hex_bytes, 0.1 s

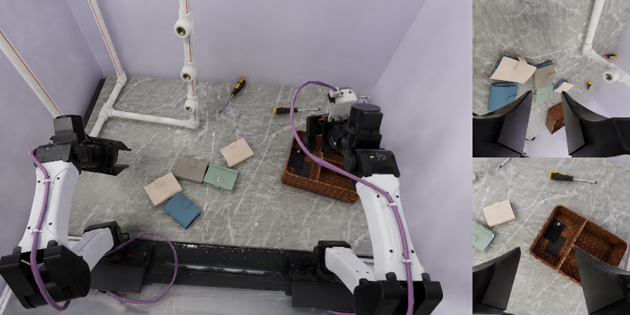R 245 642 467, -19 53 83, 97 0 23, 80. L -315 730 441, 10 84 54, 15 -55 82, 44. Camera 910, 2 85 52, 100 -2 0

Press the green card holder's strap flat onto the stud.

80080080080080080017E8008008008008008007FC
